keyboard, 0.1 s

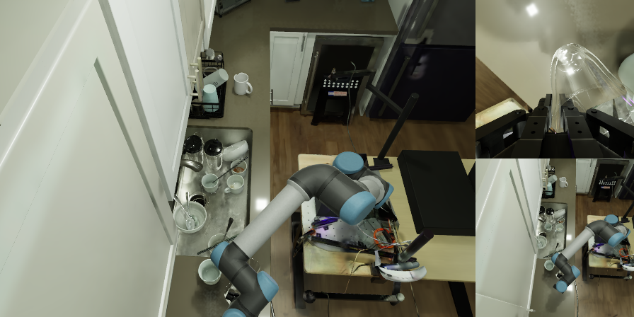R 26 1309 301, 13 89 43, -86 -11 49, 9. Camera 1425, 0 82 58, 100 0 0

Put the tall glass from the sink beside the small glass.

> x9
